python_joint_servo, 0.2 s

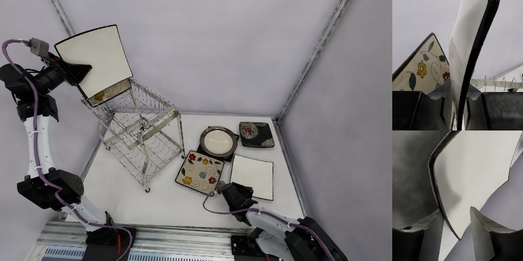R joints 38 66 14 -8 41 -43, 226 -299 25, 70 -29 -65, 61 -21 76, 36. L joints 27 99 116 9 57 -20, 460 379 537, 84 -51 20, -51 -86 -4, 12. Camera -99 -57 874, 64 3 -77, 6 -100 1
right.servo_j([0.666, 1.154, 0.239, -0.134, 0.720, -0.756])
right.gripper.move(0.036)
left.servo_j([0.469, 1.731, 2.029, 0.158, 0.989, -0.343])
left.gripper.move(0.012)

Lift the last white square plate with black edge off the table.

right.servo_j([0.664, 1.147, 0.244, -0.138, 0.709, -0.752])
left.servo_j([0.469, 1.751, 2.029, 0.130, 0.990, -0.339])
left.gripper.move(0.000)
